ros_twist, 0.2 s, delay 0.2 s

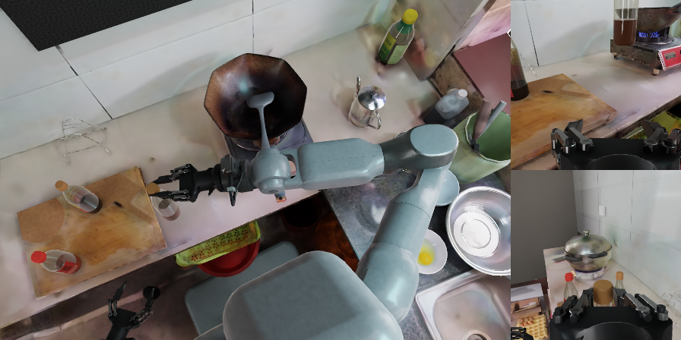R 448 105 412, 36 89 -28, 92 -38 -2, 29. L 294 290 115, 71 -59 -37, -64 -77 0, 87. Camera 93 -4 1312, 30 -15 -94, -45 -90 0

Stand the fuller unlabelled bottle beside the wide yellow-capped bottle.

right_twist: {linear: {x: -0.023, y: -0.103, z: 0.061}, angular: {x: -0.01, y: -0.02, z: -0.15}}
right_gripper: {position: 0.000}
left_twist: {linear: {x: 0.000, y: 0.000, z: 0.000}, angular: {x: 0.00, y: 0.00, z: 0.00}}
left_gripper: {position: 0.089}
